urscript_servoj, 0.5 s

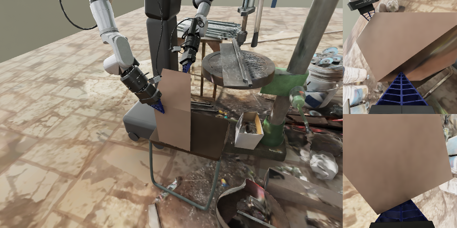R joints 14 -64 30 -59 20 -31 -88, 168 -523 -23, 48 25 -84, 88 -15 45, 0. L joints -39 10 -88 -73 28 15 135, 153 -220 2, -1 -79 -62, -70 45 -56, 0. Camera 490 -1086 498, -34 69 -64, 91 40 -6
servoj([0.2432, -1.1221, 0.5238, -1.0309, 0.3504, -0.5428, -1.5391]) # right
rq_move(255) # right
servoj([-0.6747, 0.1716, -1.5330, -1.2796, 0.4943, 0.2537, 2.3583]) # left
rq_move(255) # left

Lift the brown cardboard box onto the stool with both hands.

servoj([0.2073, -1.0779, 0.5511, -1.0003, 0.3625, -0.5972, -1.5453]) # right
servoj([-0.6828, 0.1202, -1.5529, -1.2205, 0.5006, 0.1619, 2.3695]) # left
